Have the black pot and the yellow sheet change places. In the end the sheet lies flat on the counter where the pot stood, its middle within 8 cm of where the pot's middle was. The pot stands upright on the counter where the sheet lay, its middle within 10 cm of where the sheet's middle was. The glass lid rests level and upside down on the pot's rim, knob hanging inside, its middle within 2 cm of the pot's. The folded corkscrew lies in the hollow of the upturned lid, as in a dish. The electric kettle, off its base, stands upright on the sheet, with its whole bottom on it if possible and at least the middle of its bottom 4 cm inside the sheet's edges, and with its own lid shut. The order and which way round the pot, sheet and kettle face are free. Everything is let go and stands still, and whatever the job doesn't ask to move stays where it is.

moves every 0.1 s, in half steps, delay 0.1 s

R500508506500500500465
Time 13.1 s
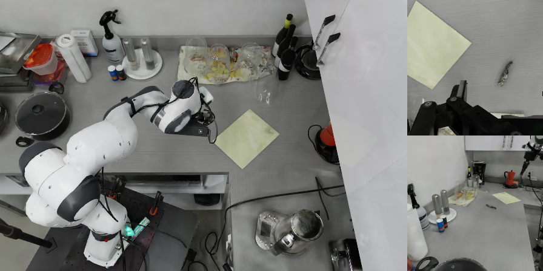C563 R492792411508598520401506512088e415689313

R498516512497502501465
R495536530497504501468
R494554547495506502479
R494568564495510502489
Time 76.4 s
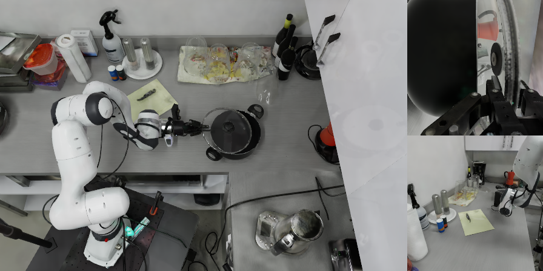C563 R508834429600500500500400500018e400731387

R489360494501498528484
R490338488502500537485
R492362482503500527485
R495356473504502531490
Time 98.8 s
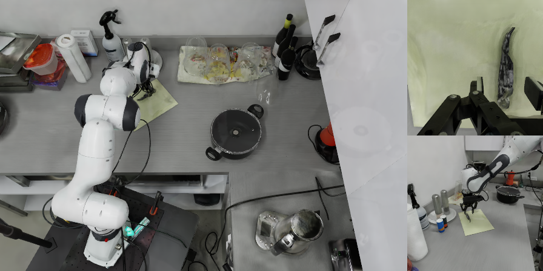C563 R424861494500600498437502577053e419738390

R497540514
R498538516
R500536517
R500536517
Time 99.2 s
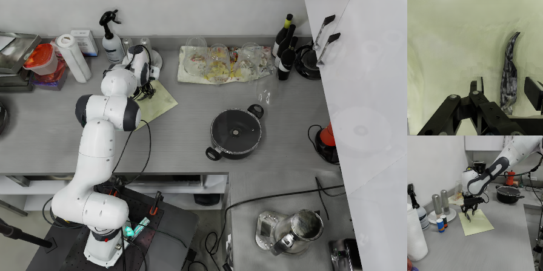C563 R423864494499600497436501577053e419740391

R501536520
R501530520
R503524520
R503518522505500498460
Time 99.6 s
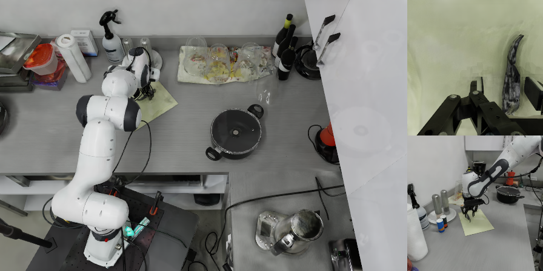C563 R423867493499600497436501577053e420741392

R503516522505500498460
R503516522505500498460
R501516520503500497462
R503512516501500496472
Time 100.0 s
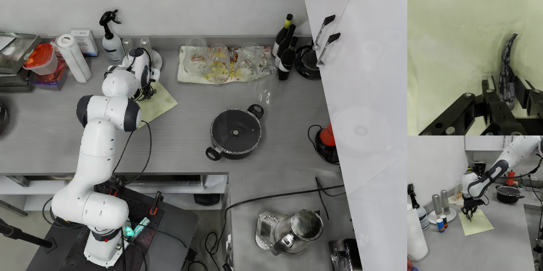C563 R423868494499600499436500577024e420742392

R503506510501500496481
R504506508501500498482
R502506505501500498482
R503506503
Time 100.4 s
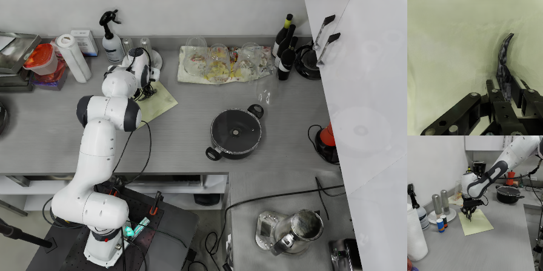C563 R423868495500600499435500576019e419743392

R503506503
R503506503
R501506503
R502506501
R502506501
R500506500
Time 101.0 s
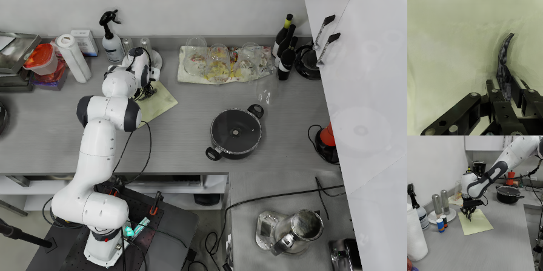C563 R423868496500600500435500576019e419743392

R501506498
R501506498
R501506498
R501506498
R501506498
R499506496
R499506496
R499506496
R499506496
R501494496
R501480496
R513458488
R526436482
R551416465
R570402447
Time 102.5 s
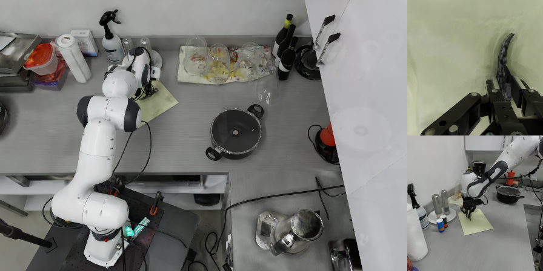C563 R425867497501600501435500576019e420742392

R584406428
R583416417495498502490
R571430415495498502490
R564436417494496504490
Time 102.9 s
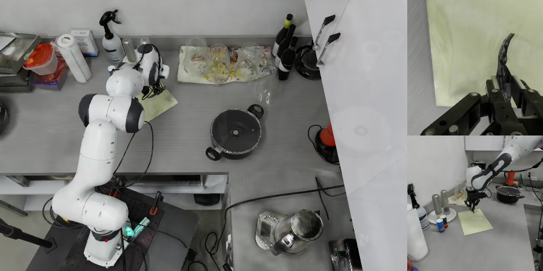C563 R439858493502600501436500577019e424735388

R562440418496496505490
R558440423
R558440423
R559438426e513428445
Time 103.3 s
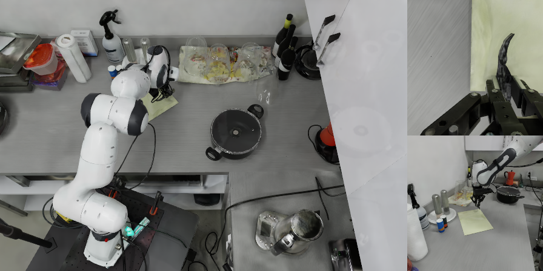C563 R451853485502600500436502577019e429729383

R554440428e511432447
R553438430
R553438430500500506490
R551440431502500507490
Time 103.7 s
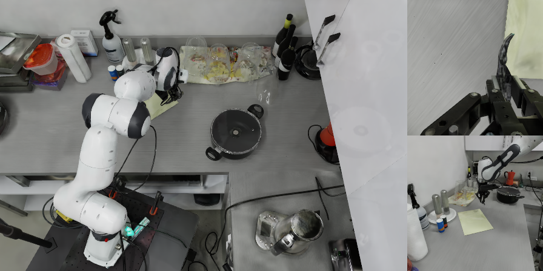C563 R463849478503600499436503576019e432724379

R553440430502500507490
R554440428502500507490
R550442433502500507490
R550442433501498509490
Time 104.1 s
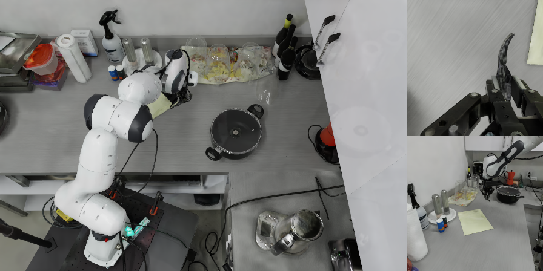C563 R475844471504600499436503577019e435720375

R551442431501498509490
R546444432501498509490
R547442430499500508490
R547440430499500508490
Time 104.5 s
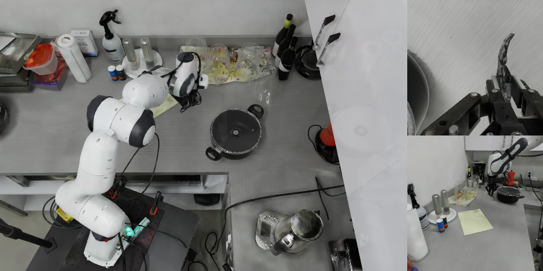C563 R487840465504600500436503577019e438718370

R543442435499500508490
R545444434501498509490
R546448432500498511490
R543452435500498511490
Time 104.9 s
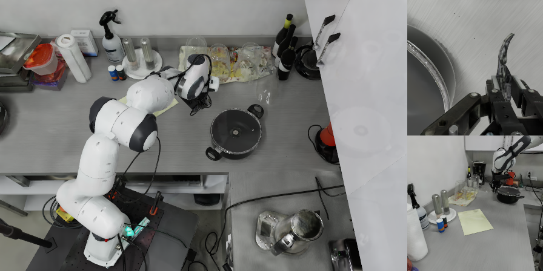C563 R498836458504600499436503577019e441716367

R547458434501500509490
R550460437501500509490
R546464442501498509490
R550466444501498509490
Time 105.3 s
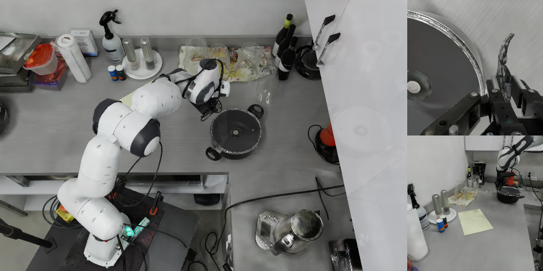C563 R509833450504600499436503577019e444715363

R554468445501498509490
R553470449503498510490
R556474452503500510490
R559480454503500510490
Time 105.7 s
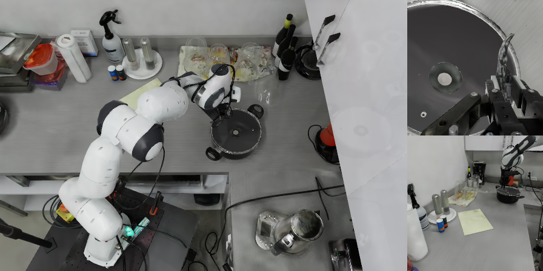C563 R521832441504600498436504577019e448715361

R558484457503500510490
R559496460503498510490
R561506461503498510490
R547506470503498510490
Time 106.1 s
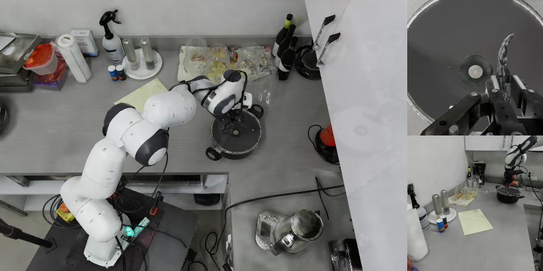C563 R532832434504600498436504577019e451716359

R535518479503498510490
R524524487505498508490
R515524493505498508490
R506524500505500508490e510518508
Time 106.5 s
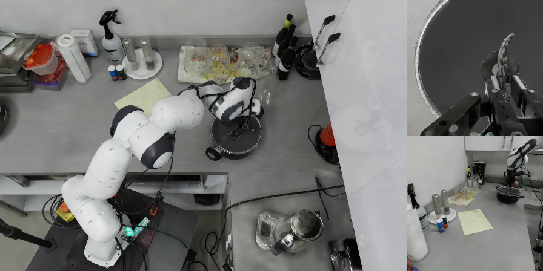C563 R539837429503600497436504576019e456720359

R502520505506500506490e505514508
R499514508507500505490
R496510511507498505490
R493502512507498505490
